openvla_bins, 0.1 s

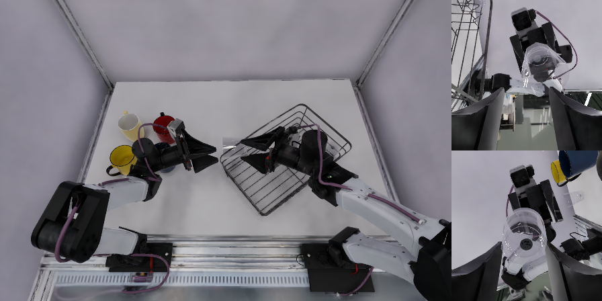R 56 -4 697, -82 -34 46, 3 78 63, 50. L -37 9 725, 94 -32 11, -8 -53 -85, 52. Camera 858, -3 -50 -86

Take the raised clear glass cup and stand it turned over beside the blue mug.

128 128 128 128 128 128 26 135 128 128 128 128 128 154
